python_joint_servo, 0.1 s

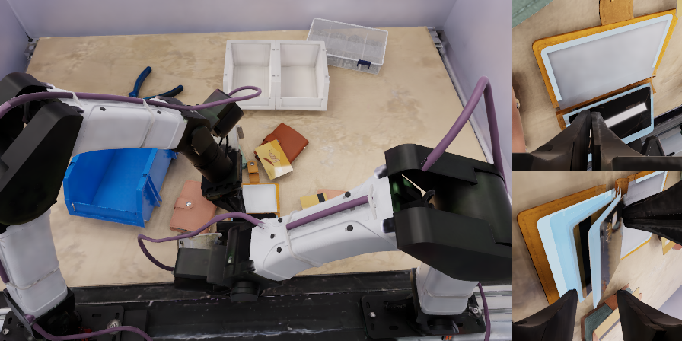R joints 83 105 57 -38 41 -7, 144 -43 42, 65 -2 -76, 76 -2 65, 36. L joints -42 110 67 -32 19 -43, 212 3 26, -7 -40 -91, -2 -91 40, 0. Camera -119 -15 702, 53 -2 -85, -4 -100 0
right.servo_j([1.453, 1.829, 0.992, -0.656, 0.709, -0.117])
right.gripper.move(0.036)
left.servo_j([-0.736, 1.927, 1.164, -0.561, 0.335, -0.744])
left.gripper.move(0.000)

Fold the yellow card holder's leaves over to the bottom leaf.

right.servo_j([1.449, 1.811, 1.014, -0.640, 0.783, -0.107])
right.gripper.move(0.037)
